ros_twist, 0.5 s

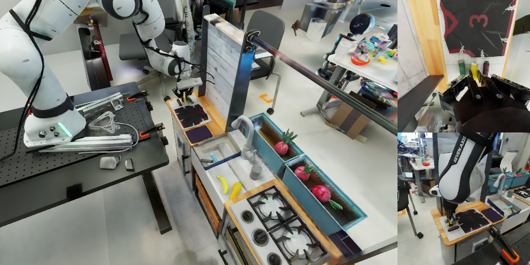R 566 199 22, 1 0 -100, -100 -1 -1, 16. Camera 272 -754 811, 25 63 -74, 93 -38 0

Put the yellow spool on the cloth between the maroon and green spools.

twist: {linear: {x: 0.000, y: 0.000, z: -0.001}, angular: {x: 0.00, y: 0.00, z: 0.00}}
gripper: {position: 0.000}
